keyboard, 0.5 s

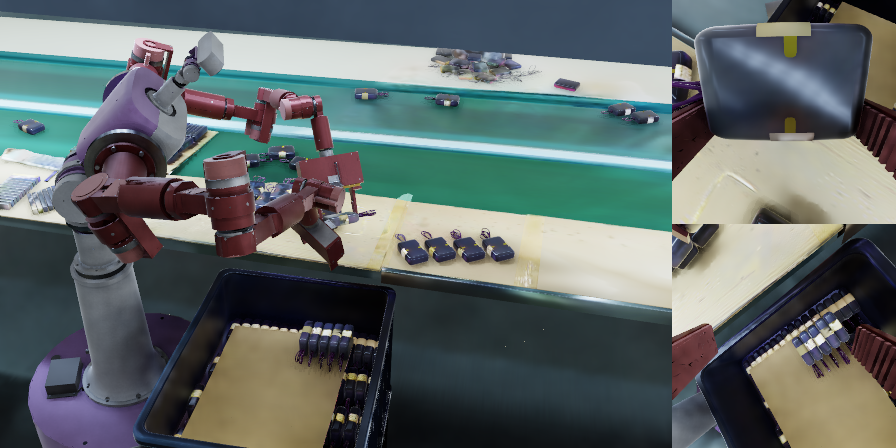R -40 1059 1427, 12 88 46, 67 27 -69, 92. L 6 1060 1583, 19 81 -56, -94 0 -33, 87. Camera 1173, 0 56 83, 100 0 0

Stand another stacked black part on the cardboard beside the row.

R> d12 r33 w26 i13 q28 l25 L> a10 r1 s61 k14 e31 l1 x41
